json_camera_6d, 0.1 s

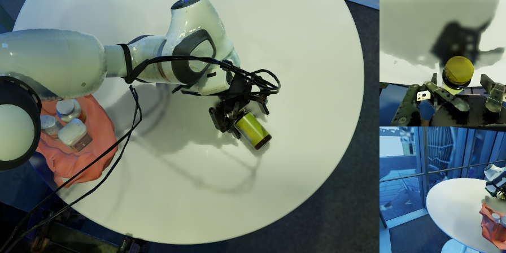R 148 -2 1041, 46 71 54, 77 -62 17, 88. Camera 1025, 0 -27 -96
{"arm": {"position": [0.148, -0.002, 1.041], "rotation": [-0.452, -0.333, 0.827, 0.767, -0.619, 0.170], "gripper": 0.088}}

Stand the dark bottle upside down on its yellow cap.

{"arm": {"position": [0.146, 0.000, 1.041], "rotation": [-0.457, -0.335, 0.824, 0.767, -0.617, 0.175], "gripper": 0.088}}
